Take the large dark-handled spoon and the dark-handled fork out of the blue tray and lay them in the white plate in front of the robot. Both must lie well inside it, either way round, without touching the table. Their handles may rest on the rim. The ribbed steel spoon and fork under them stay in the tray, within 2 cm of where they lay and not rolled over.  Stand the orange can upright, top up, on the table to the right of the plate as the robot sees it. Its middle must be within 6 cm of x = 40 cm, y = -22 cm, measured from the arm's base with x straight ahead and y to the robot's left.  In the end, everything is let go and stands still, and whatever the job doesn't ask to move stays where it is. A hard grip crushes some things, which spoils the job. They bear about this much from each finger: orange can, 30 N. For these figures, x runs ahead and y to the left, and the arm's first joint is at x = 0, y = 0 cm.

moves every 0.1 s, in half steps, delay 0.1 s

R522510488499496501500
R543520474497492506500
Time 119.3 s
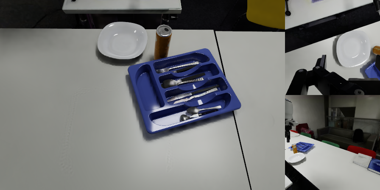C563 R441568417527596509593477470086e475487518

R565528462496486507500
R580534454495484509500
R584534453495486509500
R584534453493488507500
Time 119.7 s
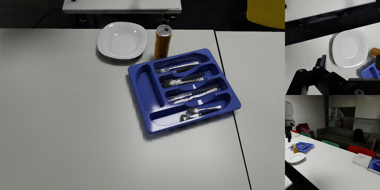C563 R450572413523597510596480479086e475487517

R583534451493488507500
R582534453493488507500
R582536453495488509500
R583536451495488509500
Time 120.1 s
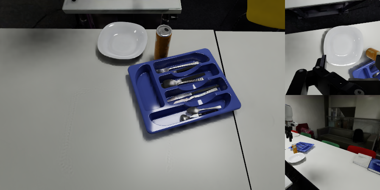C563 R462577406518598508598483488086e474486516

R583536451495488509500
R583536451495488509500
R582538450496488507500
R582538450496488507500
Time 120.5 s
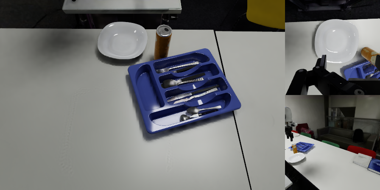C563 R473582399512599506599488497086e473485511

R583538449496488507500
R583538449496488507500
R584536447496488507500
R583534446496488507500
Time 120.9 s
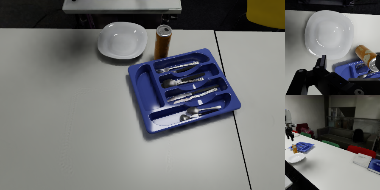C563 R485588393507600504600492505086e474483504

R584534444495488509500
R583536443495486509500
R583540443496488507500
R580542443498490509500
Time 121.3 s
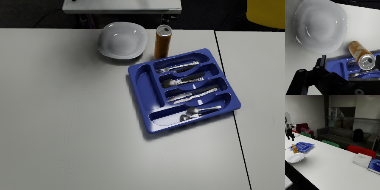C563 R497593387504600501599496514086e476481495

R563536449499492507500
R556536451499496507500
R548532454
R544530459
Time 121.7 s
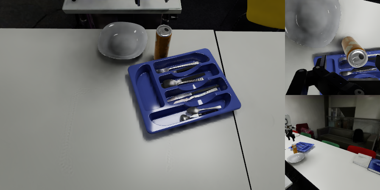C563 R507599381501600500598499519086e478480485

R540526463
R527516471
R523512475
R519510477
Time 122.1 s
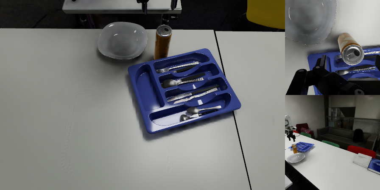C563 R512603378501600501598499519086e480481478

R520510478
R519510479
R519510479
R518510481
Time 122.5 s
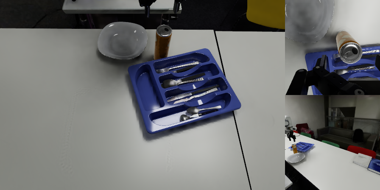C563 R514605376501600501598499519086e481481475

R518510481
R515508484
R511504485
R507500487
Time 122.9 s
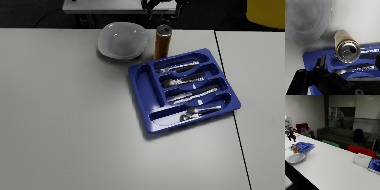C563 R516606375501600501598499519086e482482472

R505498488
R504498490
R504498493
R503500494
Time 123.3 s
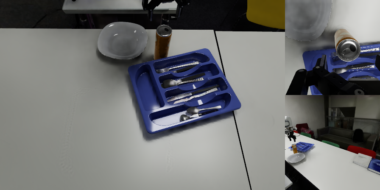C563 R517606374500600500598500518086e482482472

hold
hold
hold
hold
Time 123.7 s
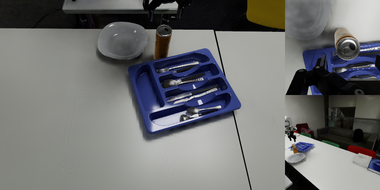C563 R517606374500600500598500518086e482482471

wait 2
R500518500
R501538501
R501554501
R503562503
R502558504
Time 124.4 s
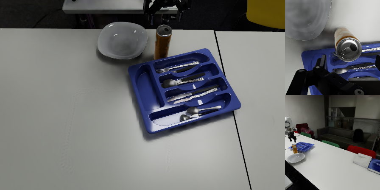C563 R517611373500600500598500518086e482483468

R502540504
R500530506
R500524506
R500522506
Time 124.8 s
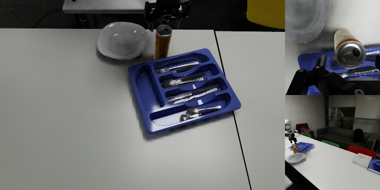C563 R518617373500600501598500518086e483484463

R499522507
R499522507
R499522507
R498522509
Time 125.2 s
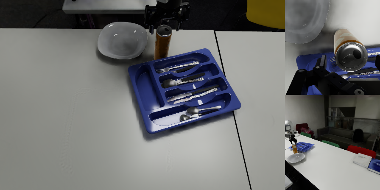C563 R518620373500600500598500518086e484484461

R498518509
R496512507
R496506507
R496502507
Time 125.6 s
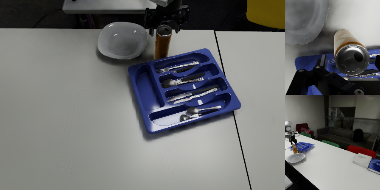C563 R518622373500600501598500518086e484485459

R496502507
R496502507
R496502507
R497500506
R497498503
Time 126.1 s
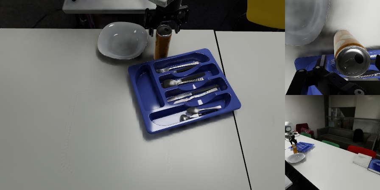C563 R518623373500600500598500518086e484485459

R499496501
R499494501
R499494501
R499496501
R499496501
hold
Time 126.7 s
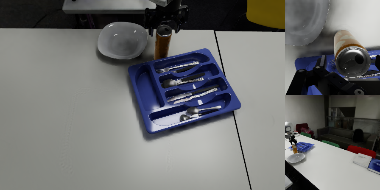C563 R518623373500600500598500518086e484485460

hold
R499500501500500500471
R499500501501500499471
R500500500501500499474
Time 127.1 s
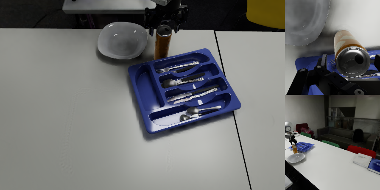C563 R518622374500600500598500518079e484485460

R500500500501500499484
R500500500501500499492
hold
hold
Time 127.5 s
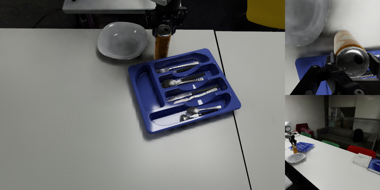C563 R518622374500600500598500518058e484485460

hold
hold
hold
hold
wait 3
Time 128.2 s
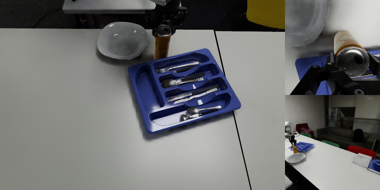C563 R518622374500600500598500517058e484485460

hold
hold
R500472500
R500446500
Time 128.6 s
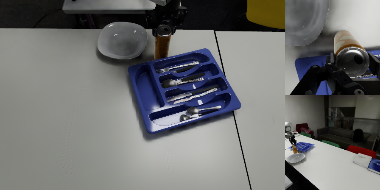C563 R518622374500600500598500518058e484485461

R497408497
R493378496
R467372500496496502500
R441376505496492502500
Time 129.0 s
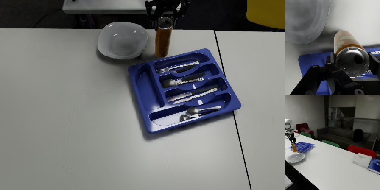C563 R517612374500600502598499519058e483483467

R415414509497490500500
R403448511497486500500
R397476514497486500500
R427492514497490500500
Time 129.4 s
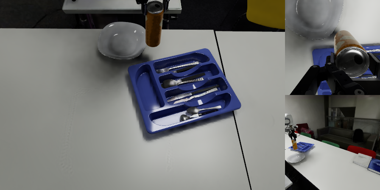C563 R506599374500600501597500524058e479481478

R430498514499490501500
R425498513499488501500
R411498513497486500500
R427496509496488502500
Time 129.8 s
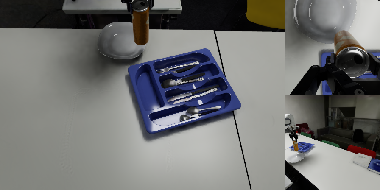C563 R495599376501600502595499530058e477480481

R423496510496488502500
R420496510496488504500
R407498509496486504500
R424498506496488504500
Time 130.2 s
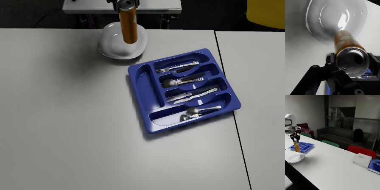C563 R484599378502600502593497536058e476480484

R418498506495488506500
R414496508495486506500
R403498508495484506500
R422496504495488506500
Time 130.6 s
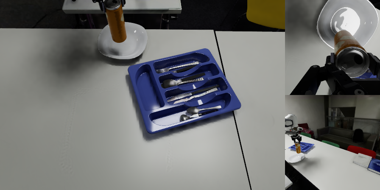C563 R473600380503600502591497541058e474480485

R420498505495488506500
R415498503495486506500
R403498505495484506500
R421498503495488506500
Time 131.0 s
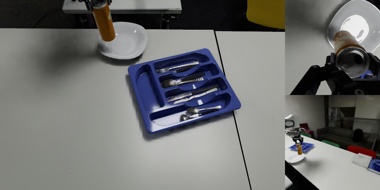C563 R462600381503600502588496547058e473480486

R418498503495488506500
R414498502495488509500
R401500504495486509500
R419498499495488509500
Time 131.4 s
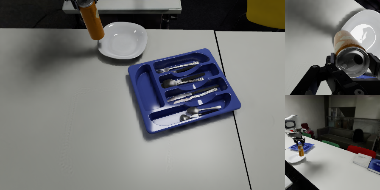C563 R451600384503600502585496552058e471480486

R415502498495488506500
R409504495496486507500
R396508494496484507500
R413506491498488509500
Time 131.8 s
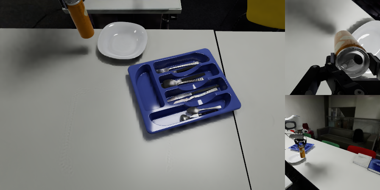C563 R440601386504600501582496557058e470481487

R415522489498486509500
R413536488498484509500
R422538488498486509500
R427552487499492510500
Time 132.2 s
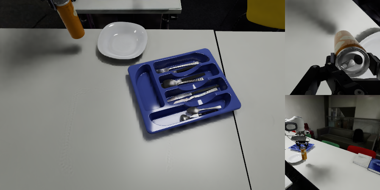C563 R430603387504600500578497563058e468481484

R439560484500496508500
R454550482499498507500
R462552482499498507500
R471548481497500506500
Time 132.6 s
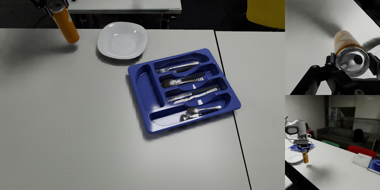C563 R424611388502600501576497565058e467481477

R474544481497500506500
R478540482
R480528484
R482524484
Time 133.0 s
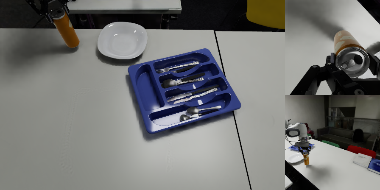C563 R422617388502600502576497565058e466482472

R484520485
R484520485496500504500
R485522486
R485524486
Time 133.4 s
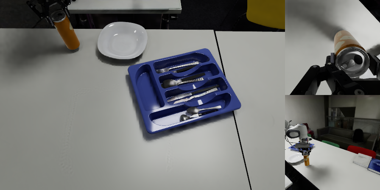C563 R422619388502600502576497565058e466482469

R485522486
R488518486
R488512486
R488506486496500504500
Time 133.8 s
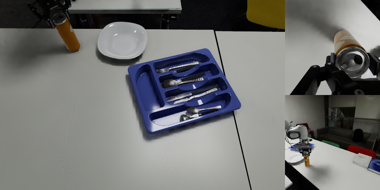C563 R422622388502600502576497565058e466483467

R488504486496500504500
R488504486496500504500
R491504489
R493504493
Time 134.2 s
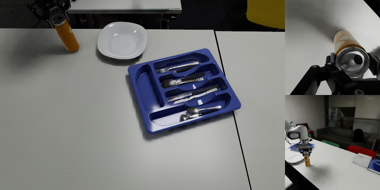C563 R421622387501600501576499565058e466483466

R496502496
hold
hold
hold
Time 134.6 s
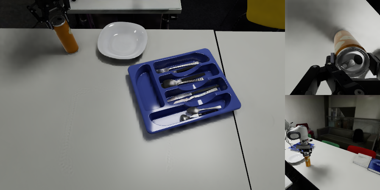C563 R420623386500600500576500565058e466483465

R499498499500500500528
R500498500500500500528
R500500500500500500526
R501500501500500500517
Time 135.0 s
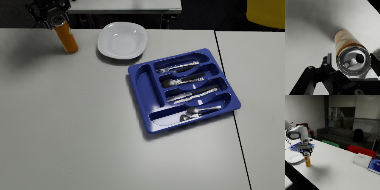C563 R420622386500600500576500565073e466483465

R503502503500500500509
R503502503
R503502503
R503502503
R503502503
R503502503
R503502503
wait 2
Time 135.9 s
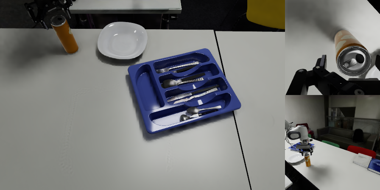C563 R420622386500600500576500565086e466483466

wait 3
R500470500
R500442500
R522410493
R543386488
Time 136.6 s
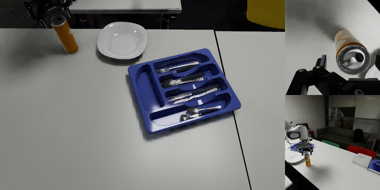C563 R420620385499600499575501566086e466483468

R569404482
R588432478
R595462479
R569484490506504500500
